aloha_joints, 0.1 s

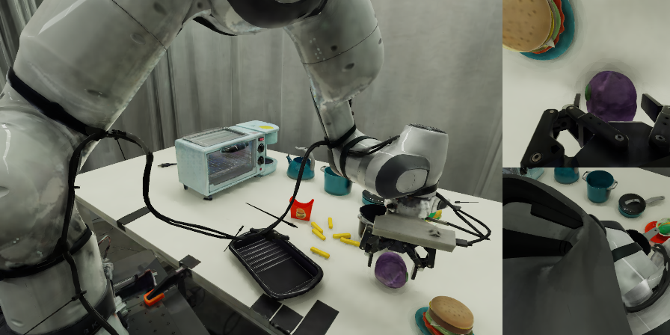R joints -17 40 1 -107 0 147 -43, 601 -173 26, -2 1 -100, -45 89 1, 88. Camera 26 -385 496, 57 73 -37, 79 -61 0
[-0.305, 0.696, 0.025, -1.874, 0.002, 2.567, -0.752, 1.00]

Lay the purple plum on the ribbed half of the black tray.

[-0.308, 0.693, 0.030, -1.884, -0.005, 2.589, -0.752, 1.00]
